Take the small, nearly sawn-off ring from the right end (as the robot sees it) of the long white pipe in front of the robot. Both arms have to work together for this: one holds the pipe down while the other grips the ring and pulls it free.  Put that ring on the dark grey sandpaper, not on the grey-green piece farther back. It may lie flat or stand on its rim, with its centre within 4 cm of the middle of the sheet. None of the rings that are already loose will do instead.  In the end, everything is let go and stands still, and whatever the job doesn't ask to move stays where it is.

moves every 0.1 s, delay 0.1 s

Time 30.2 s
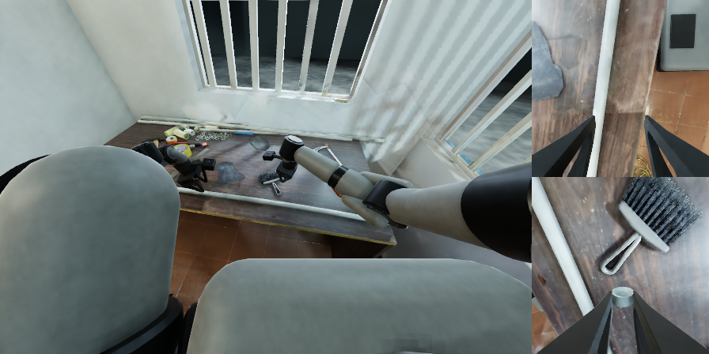C546 R518638379486599508545499589020e565576304 L437632365534594501499502400049e414554278

B517510517
B517510517
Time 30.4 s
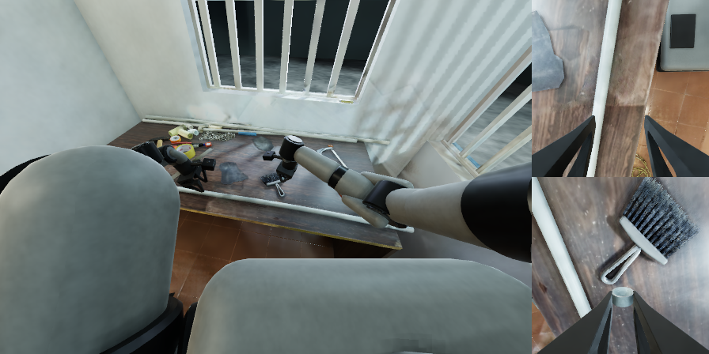C546 R518638379486599508545499589020e565576304 L437632365534594501499502400049e414554278

B517510517
B518509518
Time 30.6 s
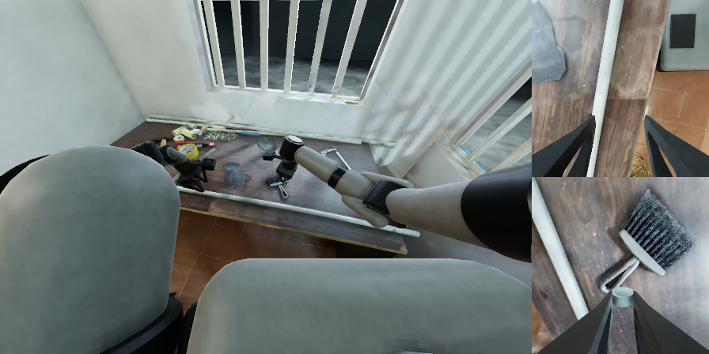C546 R518638379486599508545499589020e565576304 L437632365534594501499502400049e414554278

B518509518
B518509518
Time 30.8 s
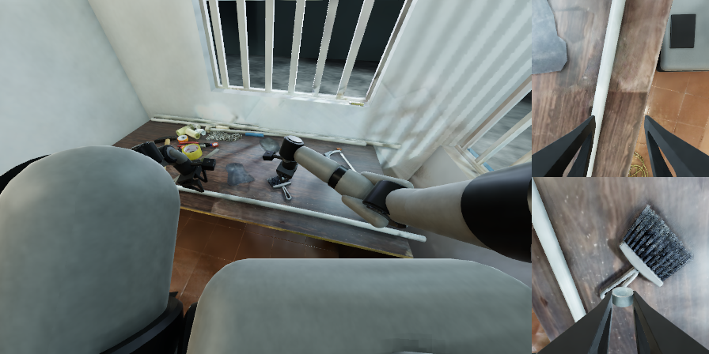C546 R518638379486599508545499589020e565576304 L437632365534594501499502400049e414554278

B518510517
B517510517
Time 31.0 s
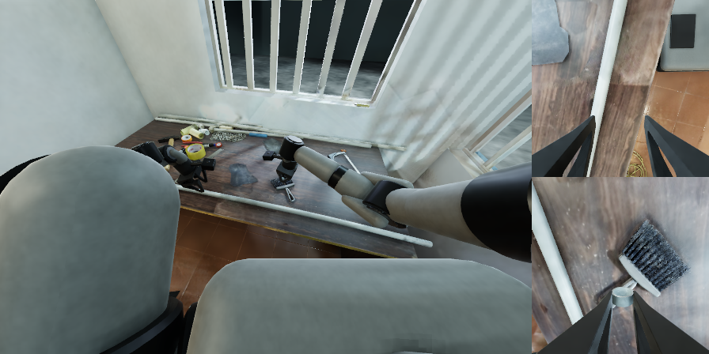C546 R518638379486599508545499589020e565576304 L437632365534594501499502400049e414554278

B517510517
B517510517
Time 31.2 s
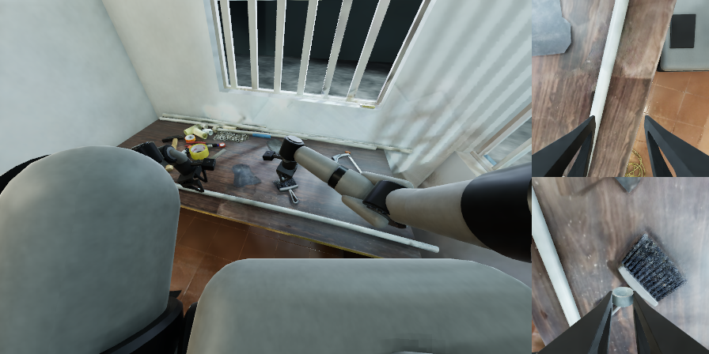C546 R518638379486599508545499589020e565576304 L437632365534594501499502400049e414554278

B517510518
B518510518
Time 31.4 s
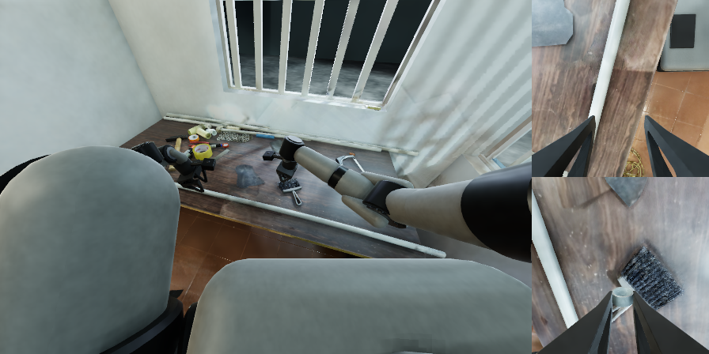C546 R518638379486599508545499589020e565576304 L437632365534594501499502400049e414554278

B518510518
B518509518
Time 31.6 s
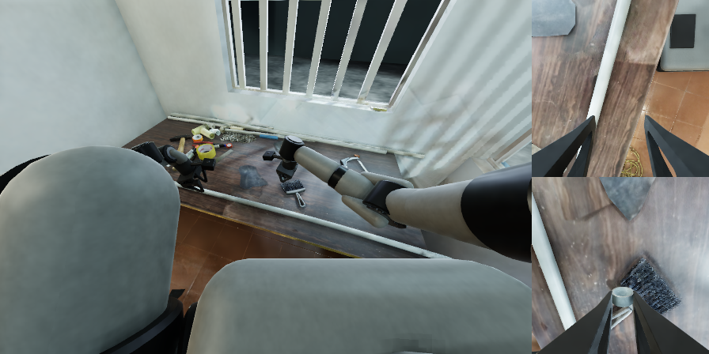C546 R518638379486599508545499589020e565576304 L437632365534594501499502400049e414554278

B518509517
B517509517
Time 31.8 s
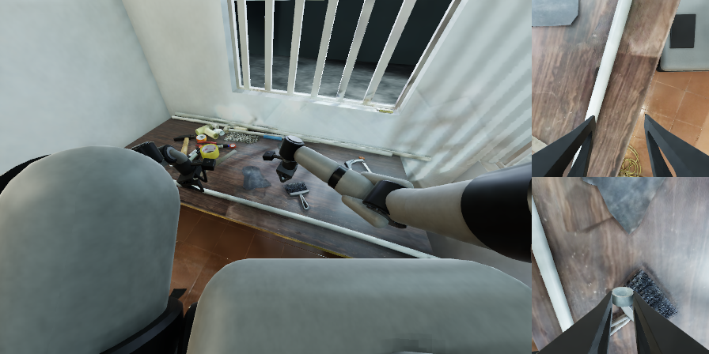C546 R518638379486599508545499589020e565576304 L437632365534594501499502400049e414554278

B517510517
B517510517
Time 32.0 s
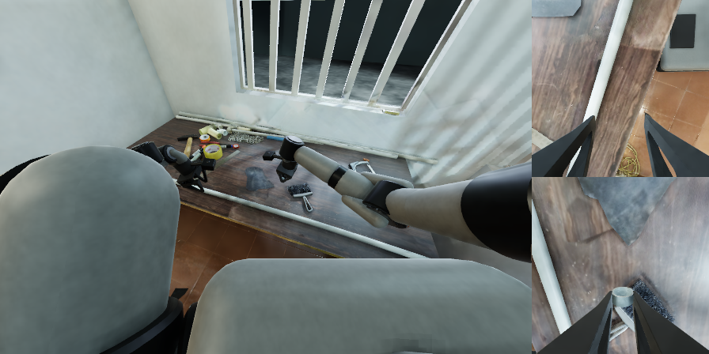C546 R518638379486599508545499589020e565576304 L437632365534594501499502400049e414554278

B517510518
B518510518
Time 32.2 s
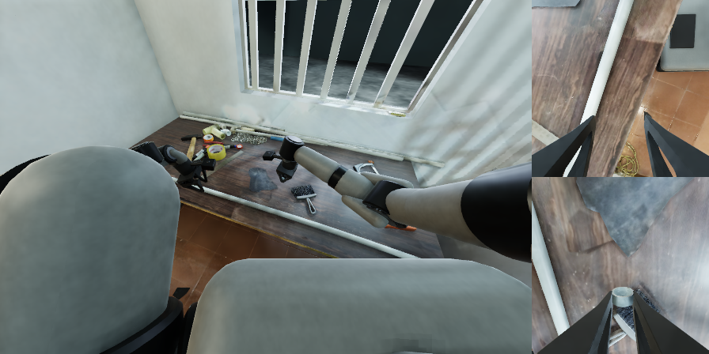C546 R518638379486599508545499589020e565576304 L437632365534594501499502400049e414554278

B518509518
B518509517
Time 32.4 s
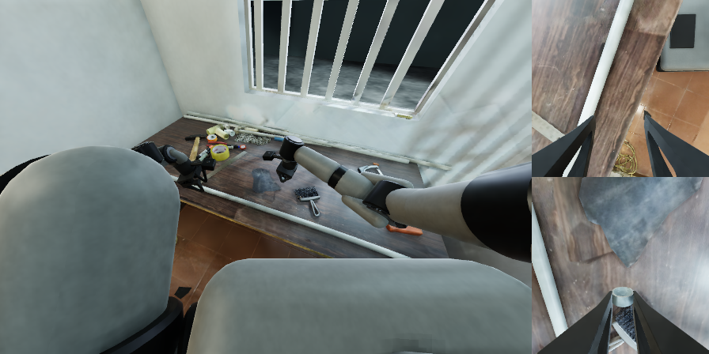C546 R518638379486599508545499589020e565576304 L437632365534594501499502400049e414554278

B518509517
B517510517
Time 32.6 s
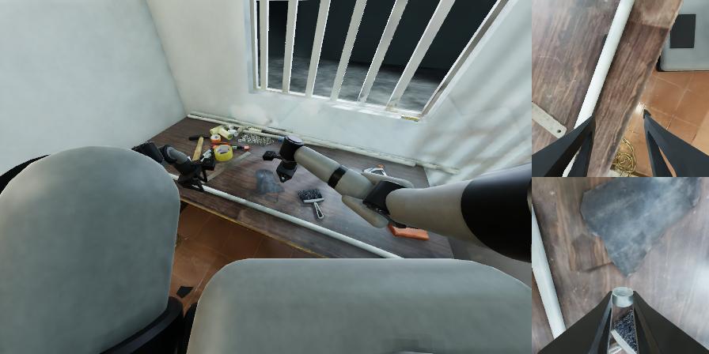C546 R518638379486599508545499589020e565576304 L437632365534594501499502400049e414554278

B517510517
B517510518
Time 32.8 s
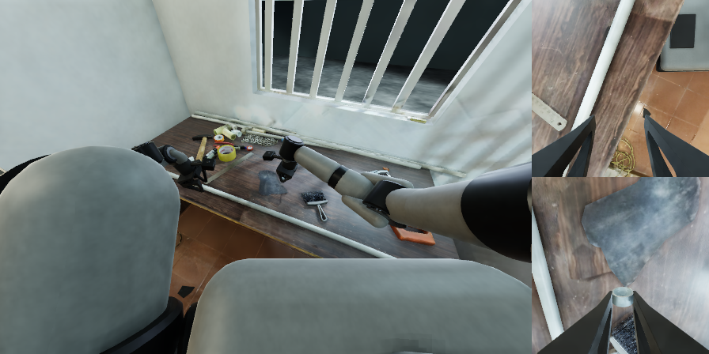C546 R518638379486599508545499589020e565576304 L437632365534594501499502400049e414554278

B518509518
B518509518
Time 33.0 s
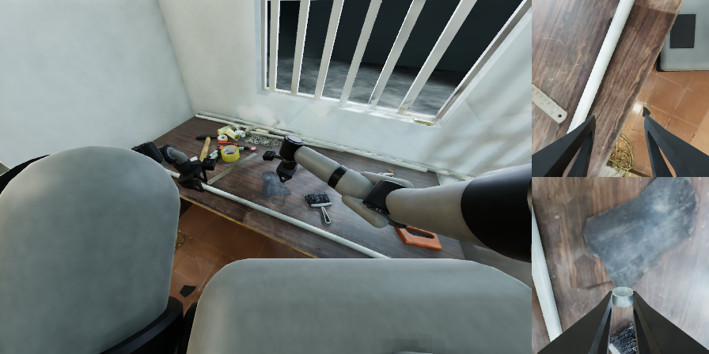C546 R518638379486599508545499589020e565576304 L437632365534594501499502400049e414554278

B518509518
B513507512
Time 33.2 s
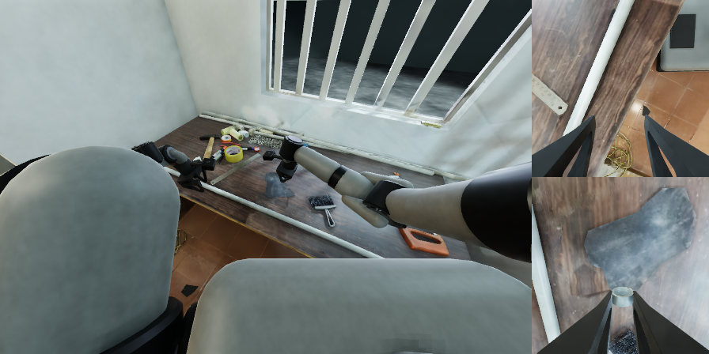C546 R518638379486599508545499589020e565576304 L437632365534594501499502400049e414554278

B509505507
B505502503
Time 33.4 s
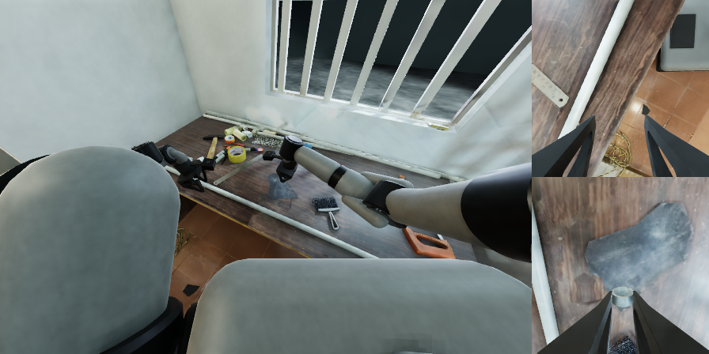C546 R518638379486599508545499589020e565576304 L437632365534594501499502400049e414554278

hold
hold
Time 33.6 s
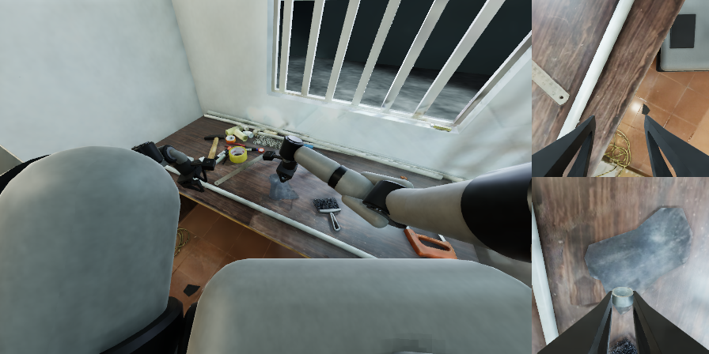C546 R518638379486599508545499589020e565576304 L437632365534594501499502400049e414554278

hold
R501512507
R501522513
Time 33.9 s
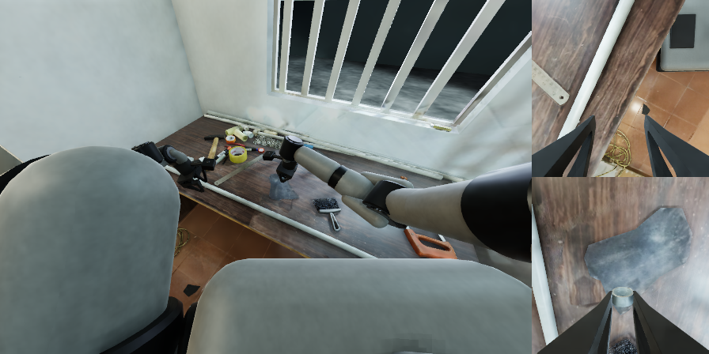C546 R519640380487599508544498590020e564576304 L437632365534594501499502400049e414554278

R500526512
R496514506
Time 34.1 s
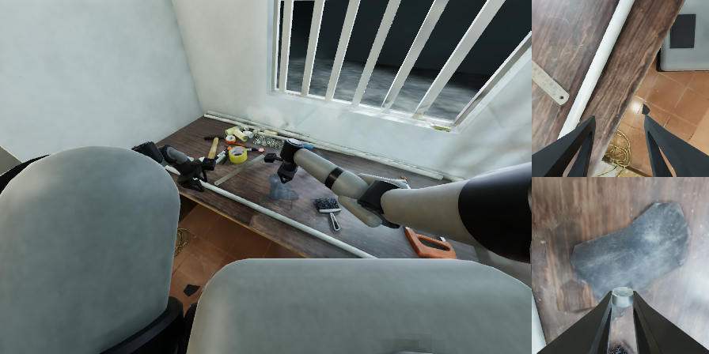C546 R520646382487599508545499589020e561577305 L437632365534594501499502400049e414554278

R495510505
R497511506
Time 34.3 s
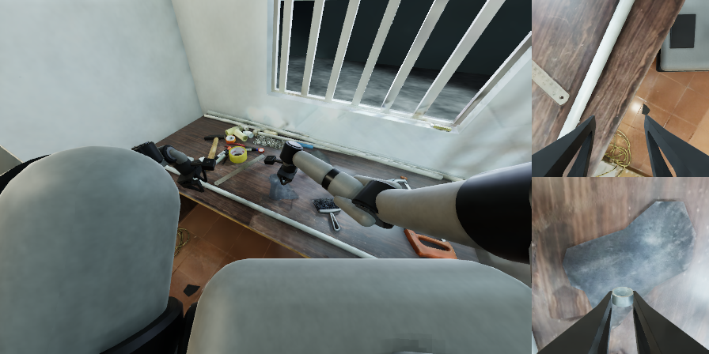C546 R519647383487599508545499590020e559577305 L437632365534594501499502400049e414554278

R499513505
R498511503
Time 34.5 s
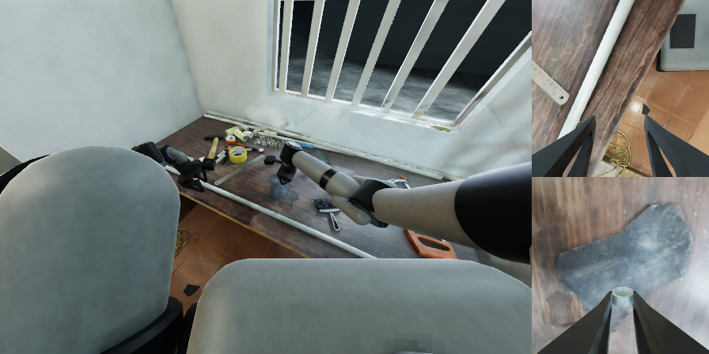C546 R520650385487599508545499589020e557577305 L437632365534594501499502400049e414554278

R497507503
R497505501
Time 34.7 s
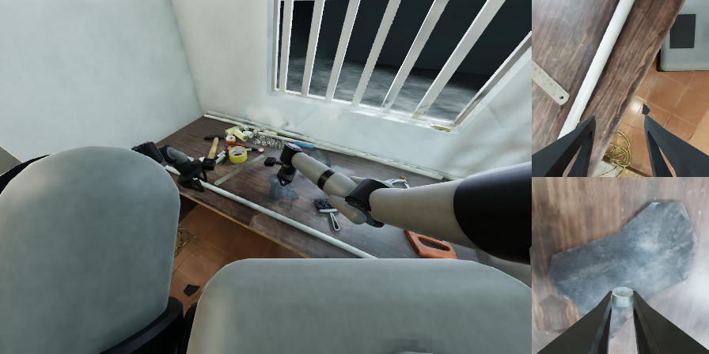C546 R520652385487599508545499589020e555577305 L437632365534594501499502400049e414554278

R498505500
R498507500
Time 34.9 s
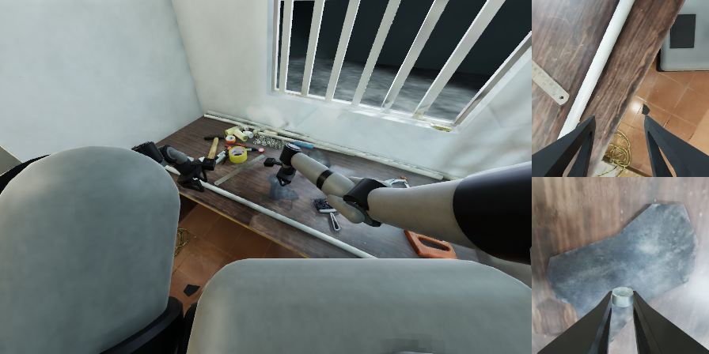C546 R519653385487599508544499590020e554577306 L437632365534594501499502400049e414554278

R499509499
R498507499
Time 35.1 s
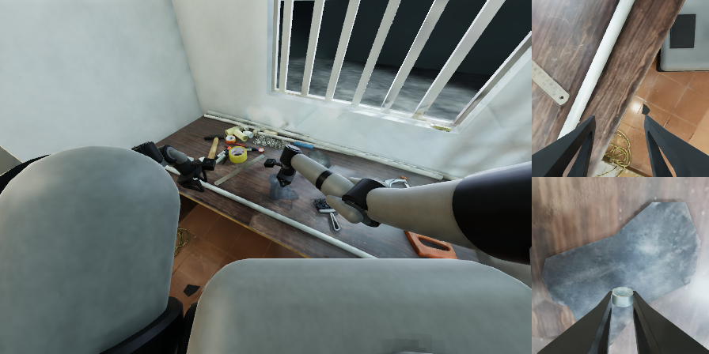C546 R520655385487599508545499589020e554577306 L437632365534594501499502400049e414554278

R498503500
hold
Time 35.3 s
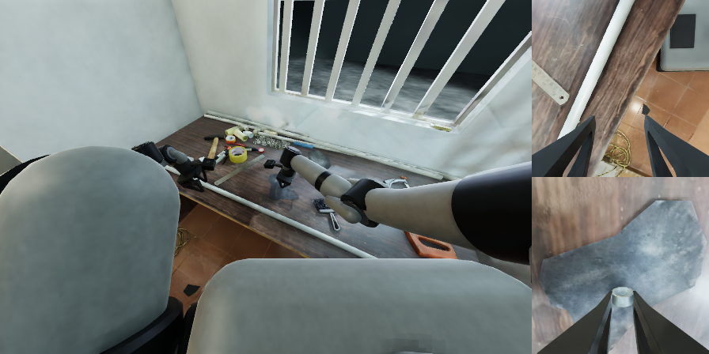C546 R520656385487599508545499589020e553577306 L437632365534594501499502400049e414554278

R498499500
R498499500
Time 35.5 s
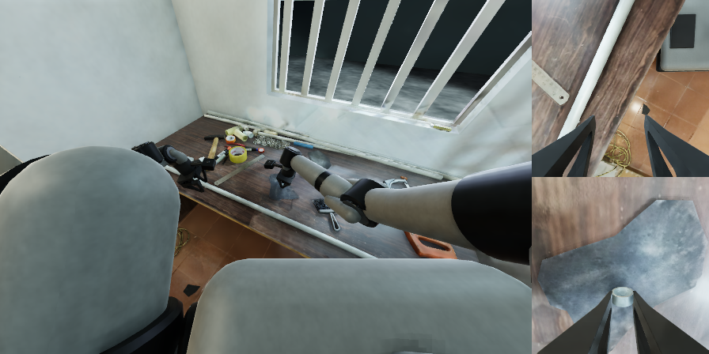C546 R519655385487599508545499589020e553577306 L437632365534594501499502400049e414554278

hold
hold
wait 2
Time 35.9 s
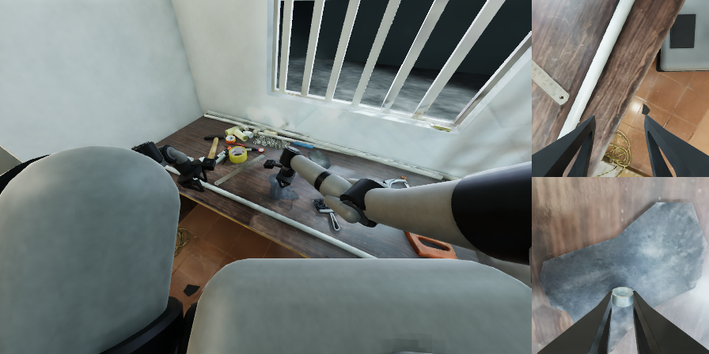C546 R519655385486599508545499589020e553577306 L437632365534594501499502400049e414554278

hold
R500500500500501500514
hold
R500500499500500500505
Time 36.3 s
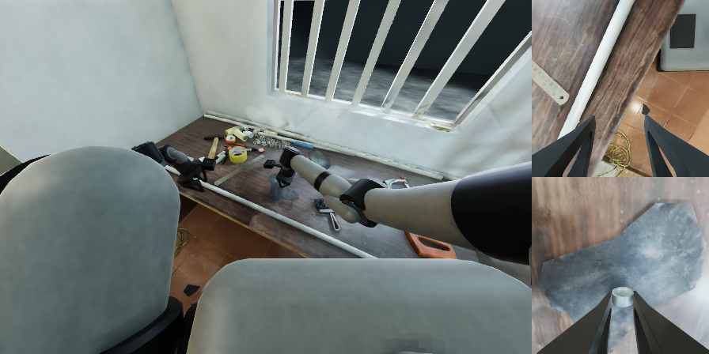C546 R519655385486599508545499589031e553577306 L437632365534594501499502400049e414554278

R501499499500500500495
hold
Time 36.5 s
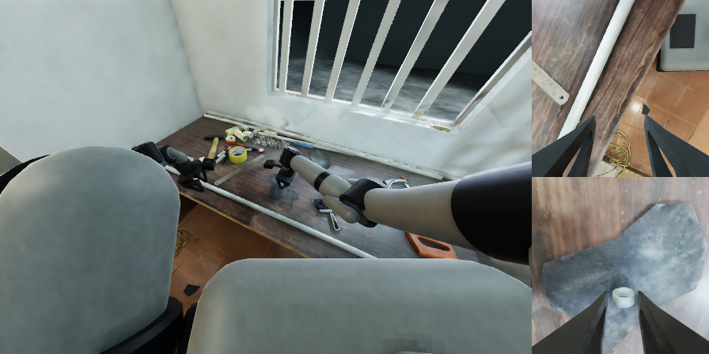C546 R519656385486599508545499589026e553577306 L437632365534594501499502400049e414554278

hold
hold
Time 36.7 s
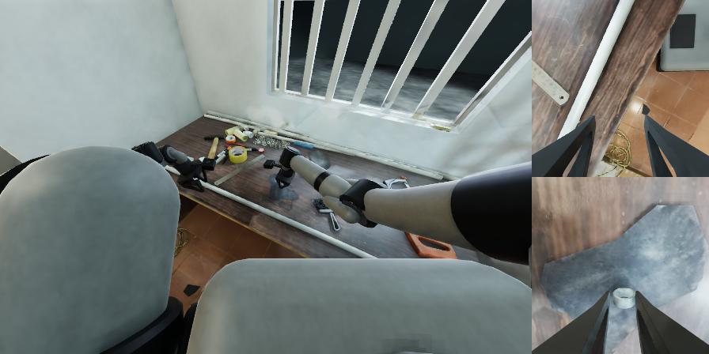C546 R519655385486599508545499589026e553577306 L437632365534594501499502400049e414554278

hold
R501499500500500500506
R501500500500500500506
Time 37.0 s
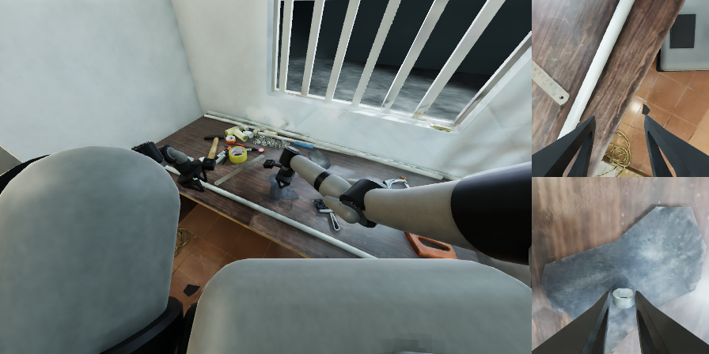C546 R519655386486599508545499589028e553577306 L437632365534594501499502400049e414554278

hold
hold
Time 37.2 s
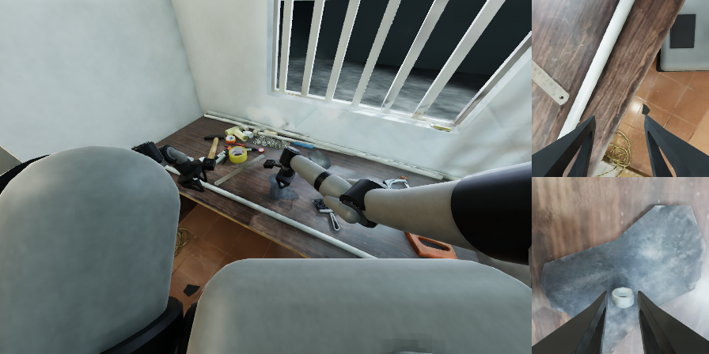C546 R519655385486599508545499589031e553577305 L437632365534594501499502400049e414554278

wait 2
R500488500
R501476500
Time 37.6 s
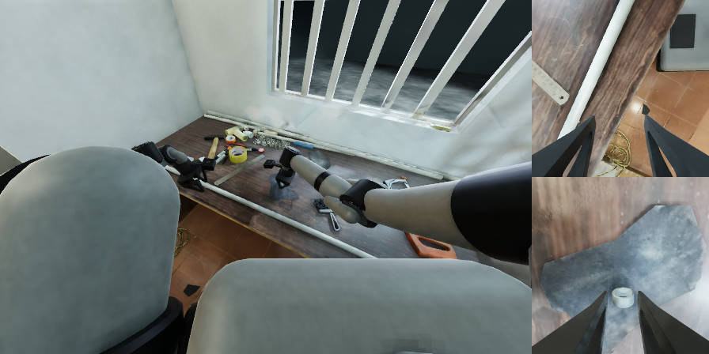C546 R519655385486599508545499589031e554577305 L437632365534594501499502400049e414554278

R505468498500500500508
R511463499501501500508
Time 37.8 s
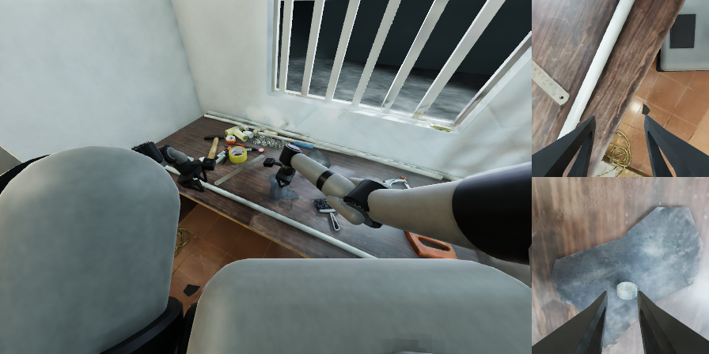C546 R519649384485599508545500589034e557577305 L437632365534594501499502400049e414554278

R517463496500501499516
R520463494500500499513
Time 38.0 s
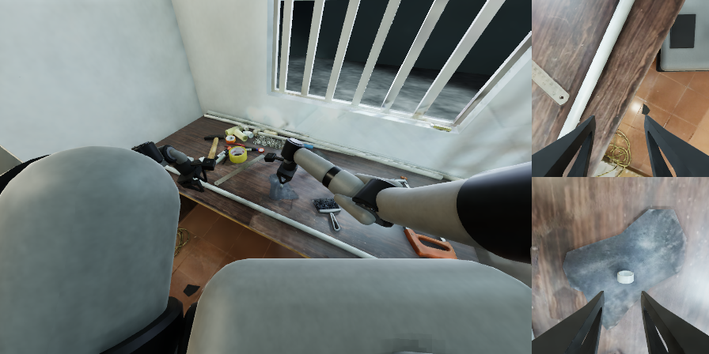C546 R521642383485599508545500589043e563575305 L437632365534594501499502400049e414554278

R513476497501500499507
R507490500
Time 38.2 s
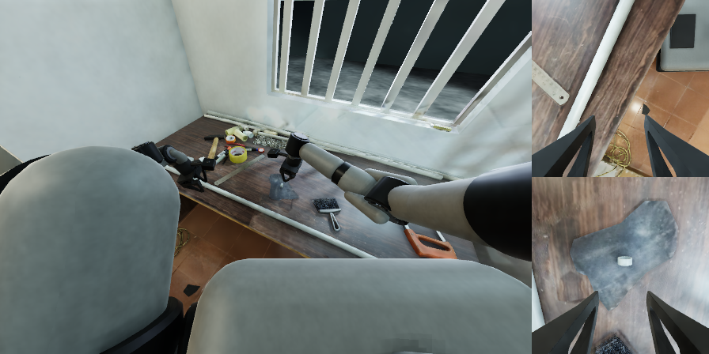C546 R524635383486599509545498589049e566573305 L437632365534594501499502400049e414554278

hold
hold
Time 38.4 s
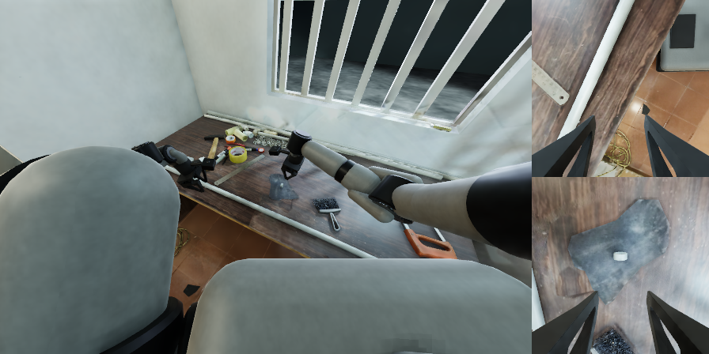C546 R524635383486599509545498589049e567573305 L437632365534594501499502400049e414554278

hold
hold
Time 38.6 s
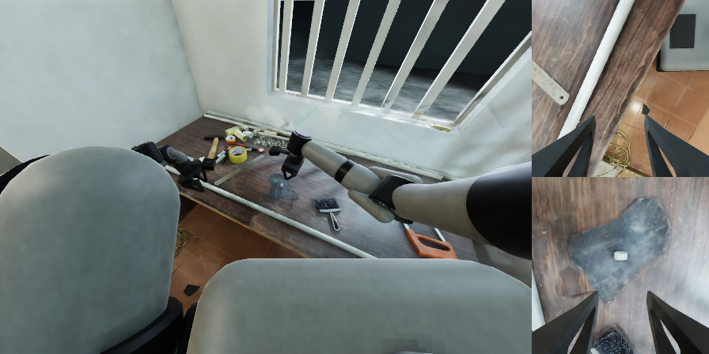C546 R525635383486599509545498589049e567573305 L437632365534594501499502400049e414554278

hold
hold
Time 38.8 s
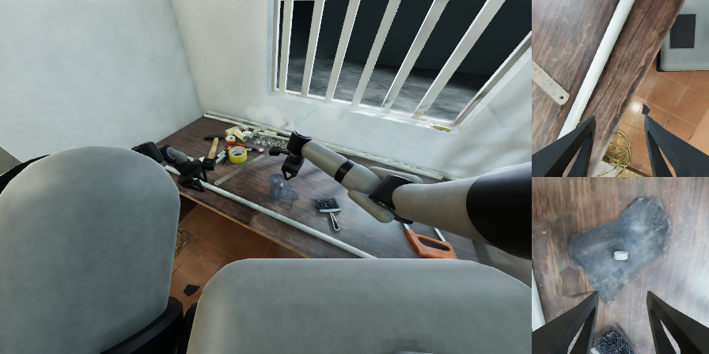C546 R525635383486599509545498589049e567573305 L437632365534594501499502400049e414554278

hold
hold
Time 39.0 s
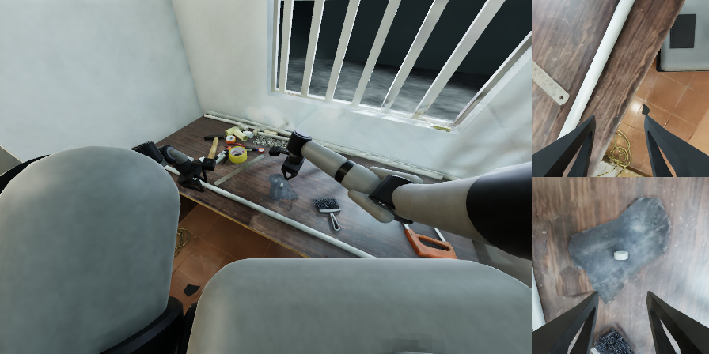C546 R525636383486599509545498589049e567573305 L437632365534594501499502400049e414554278

hold
hold
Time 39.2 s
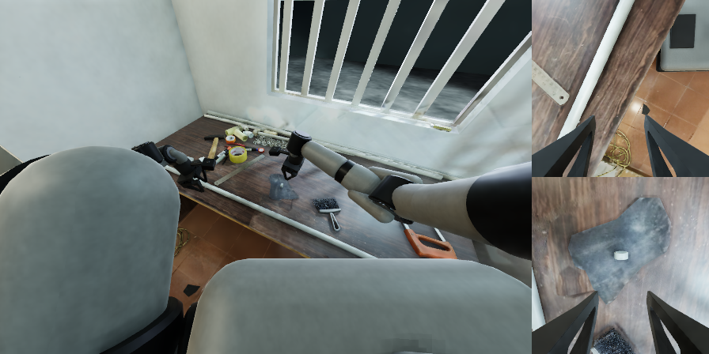C546 R525635383486599509545498589049e567573305 L437632365534594501499502400049e414554278

hold
hold
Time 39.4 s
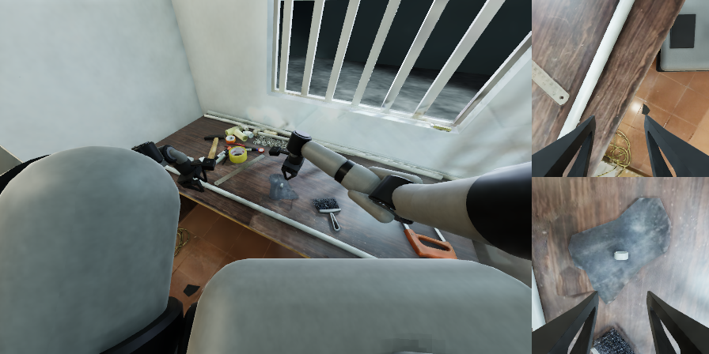C546 R525635383486599509545498589049e567573305 L437632365534594501499502400049e414554278

hold
hold
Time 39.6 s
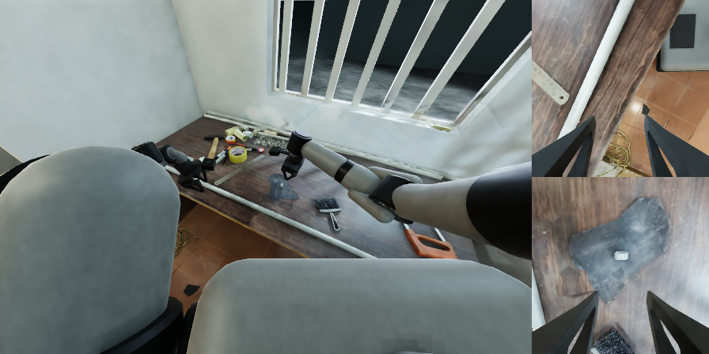C546 R524635383486599509545498589049e567573305 L437632365534594501499502400049e414554278

done
